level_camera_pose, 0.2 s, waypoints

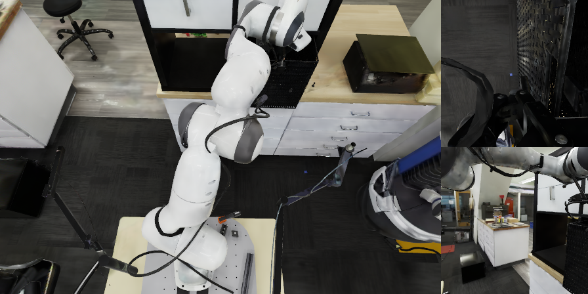R 234 738 743, 4 100 7, 5 -7 100, 45. Camera 1047, 0 89 45, 100 0 0
R559684436504600507505493600045

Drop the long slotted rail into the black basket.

R558677435502598519505481598044
